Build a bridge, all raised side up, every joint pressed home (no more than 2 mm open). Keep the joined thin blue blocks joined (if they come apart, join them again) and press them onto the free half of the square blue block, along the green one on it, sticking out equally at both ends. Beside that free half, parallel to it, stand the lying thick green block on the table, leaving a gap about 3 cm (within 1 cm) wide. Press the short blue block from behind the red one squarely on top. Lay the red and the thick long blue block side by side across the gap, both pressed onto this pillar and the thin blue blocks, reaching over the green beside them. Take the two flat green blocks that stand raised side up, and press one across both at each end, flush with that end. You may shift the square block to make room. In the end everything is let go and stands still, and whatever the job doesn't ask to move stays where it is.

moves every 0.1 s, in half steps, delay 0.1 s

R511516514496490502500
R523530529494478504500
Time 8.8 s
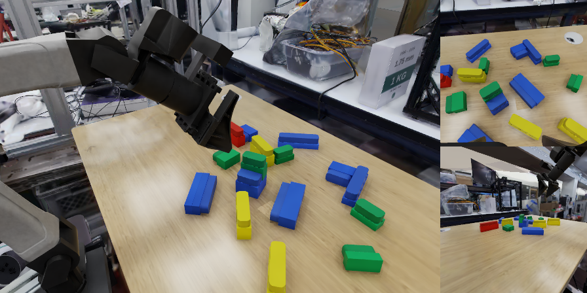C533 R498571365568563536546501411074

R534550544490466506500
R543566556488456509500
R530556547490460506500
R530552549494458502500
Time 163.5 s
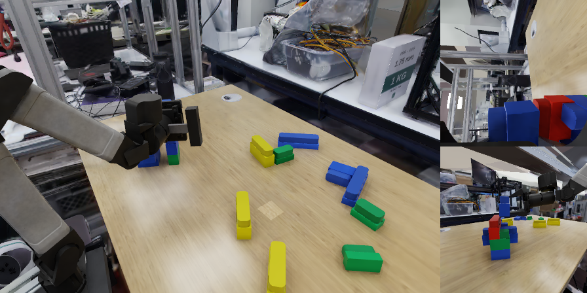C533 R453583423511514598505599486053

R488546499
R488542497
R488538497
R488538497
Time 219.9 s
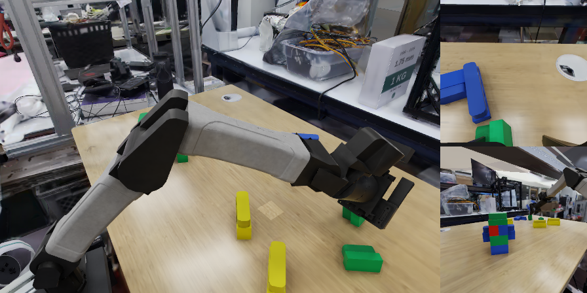C533 R574612356568557546556499417074

R498508498
R498508496
R498508496
R498496498
R498486500
R498480500
R500474498
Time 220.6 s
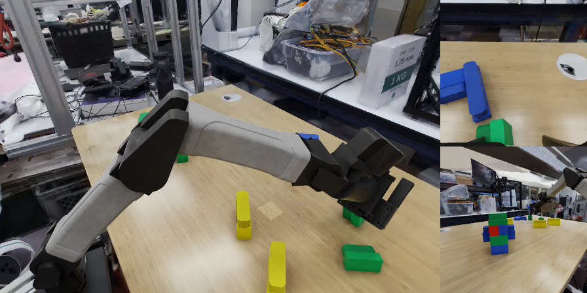C533 R574613356567559546556500417074

R498472506
R499470512500500494500
R497470516502500492500
R493470522502500492500
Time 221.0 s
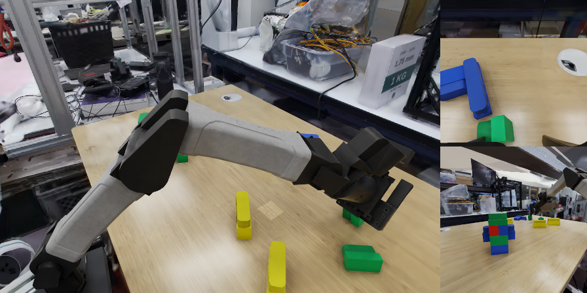C533 R573613356566560545556501417074

R491470524502500492500
R493462524502500490500
R499450522503502486500
R505442516503502484500
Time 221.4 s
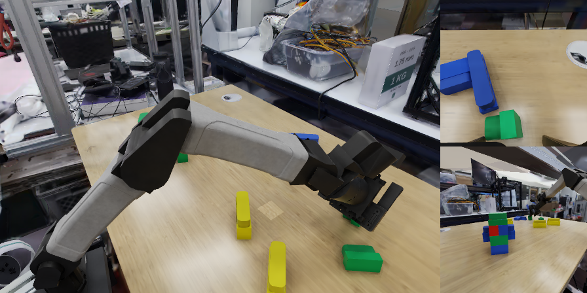C533 R570618359563563545557502418074

R509436512503502484500
R514426507503502482500
R514426507505502482500
R514426509505502482500
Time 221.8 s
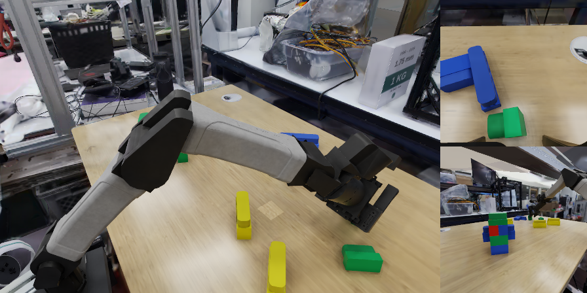C533 R569619359563564545557502418074

R514426509505502482500
R512430507503500482500
R510444508503500486500
R504472504502500492500
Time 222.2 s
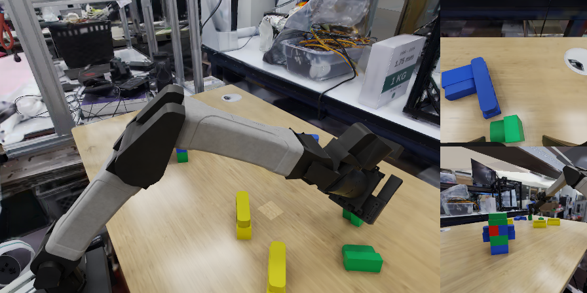C533 R571609360568558546556499417074

hold
R494524498
R492526498498500508500
R494520498498500506500
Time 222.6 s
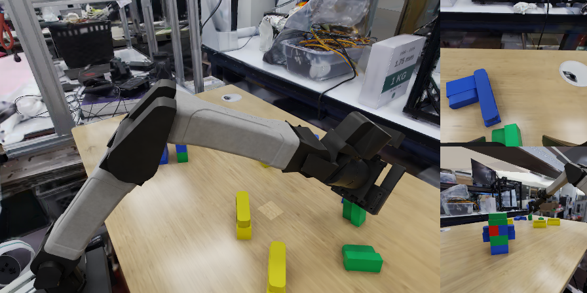C533 R572607360569555546556498417074

R496518498
R496518498
R496518500
R498516500
R498514500
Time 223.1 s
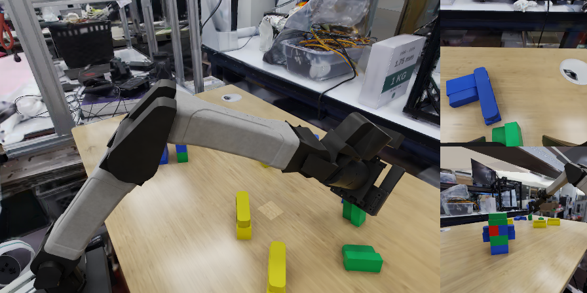C533 R571608360569556546556499417074

R500512500
R500510500
R502506500
hold
